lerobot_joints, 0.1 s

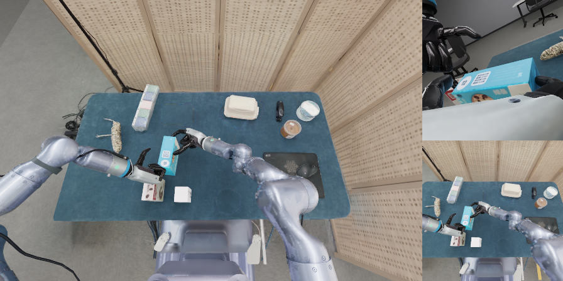R joints 96 -91 -11 -52 -94 23 136, 469 121 193, -35 93 -8, 83 27 -49, 100, tips -1 71 139, -8 158 142, -18 87 88, -34 86 78, -50 86 70. L joints -49 -64 -55 -73 -130 73 -10, 403 180 206, 80 -13 -59, -58 -45 -68, 95, tips -8 75 135, 0 156 141, 15 84 91, 30 86 77, 46 87 67. Camera 235 -35 856, 36 0 -93, 1 -100 0
{"right_j1.pos": 95.9, "right_j2.pos": -91.4, "right_j3.pos": -11.3, "right_j4.pos": -52.2, "right_j5.pos": -93.5, "right_j6.pos": 22.8, "right_j7.pos": 135.6, "right_grip.pos": 100, "right_thumb_x.pos": -0.8, "right_thumb_y.pos": 71.4, "right_thumb_z.pos": 138.6, "right_index_x.pos": -7.7, "right_index_y.pos": 157.6, "right_index_z.pos": 142.3, "right_middle_x.pos": -17.6, "right_middle_y.pos": 87.4, "right_middle_z.pos": 87.8, "right_ring_x.pos": -33.5, "right_ring_y.pos": 86.2, "right_ring_z.pos": 77.9, "right_little_x.pos": -50.5, "right_little_y.pos": 85.6, "right_little_z.pos": 70.1, "left_j1.pos": -48.9, "left_j2.pos": -64.1, "left_j3.pos": -55.5, "left_j4.pos": -73.4, "left_j5.pos": -129.6, "left_j6.pos": 72.8, "left_j7.pos": -10.2, "left_grip.pos": 96, "left_thumb_x.pos": -7.8, "left_thumb_y.pos": 75.2, "left_thumb_z.pos": 134.9, "left_index_x.pos": 0.3, "left_index_y.pos": 155.8, "left_index_z.pos": 140.7, "left_middle_x.pos": 15.2, "left_middle_y.pos": 84.3, "left_middle_z.pos": 91.1, "left_ring_x.pos": 29.6, "left_ring_y.pos": 85.5, "left_ring_z.pos": 77.5, "left_little_x.pos": 46.1, "left_little_y.pos": 87.3, "left_little_z.pos": 67.1}

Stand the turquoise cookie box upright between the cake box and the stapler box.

{"right_j1.pos": 96.4, "right_j2.pos": -91.6, "right_j3.pos": -11.4, "right_j4.pos": -52.7, "right_j5.pos": -94.5, "right_j6.pos": 23.7, "right_j7.pos": 135.9, "right_grip.pos": 100, "right_thumb_x.pos": -0.7, "right_thumb_y.pos": 71.5, "right_thumb_z.pos": 138.6, "right_index_x.pos": -7.7, "right_index_y.pos": 157.5, "right_index_z.pos": 142.3, "right_middle_x.pos": -17.6, "right_middle_y.pos": 87.4, "right_middle_z.pos": 87.8, "right_ring_x.pos": -33.5, "right_ring_y.pos": 86.2, "right_ring_z.pos": 77.9, "right_little_x.pos": -50.5, "right_little_y.pos": 85.6, "right_little_z.pos": 70.1, "left_j1.pos": -48.0, "left_j2.pos": -63.7, "left_j3.pos": -56.3, "left_j4.pos": -74.4, "left_j5.pos": -129.7, "left_j6.pos": 70.9, "left_j7.pos": -10.8, "left_grip.pos": 100, "left_thumb_x.pos": -7.8, "left_thumb_y.pos": 75.3, "left_thumb_z.pos": 134.8, "left_index_x.pos": 0.4, "left_index_y.pos": 155.5, "left_index_z.pos": 140.8, "left_middle_x.pos": 15.2, "left_middle_y.pos": 84.3, "left_middle_z.pos": 91.1, "left_ring_x.pos": 29.6, "left_ring_y.pos": 85.5, "left_ring_z.pos": 77.5, "left_little_x.pos": 46.1, "left_little_y.pos": 87.3, "left_little_z.pos": 67.1}
